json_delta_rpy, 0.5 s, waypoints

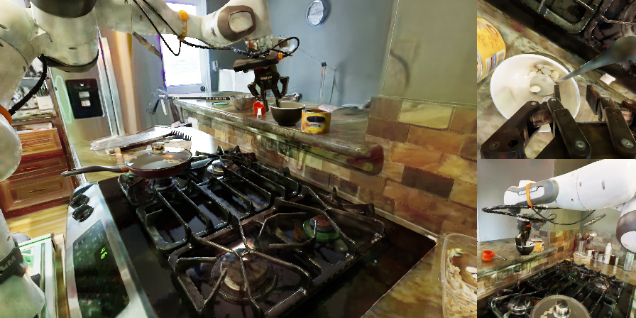R 760 118 228, 22 -8 -97, -49 85 -18, 40. Camera 177 -539 384, 52 77 -36, 83 -56 -2

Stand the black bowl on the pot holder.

{"arm": {"position": {"x": -0.9, "y": 3.6, "z": -2.2}, "rotation": {"roll": 1.0, "pitch": -0.7, "yaw": 0.5}, "grip": 0.00}}
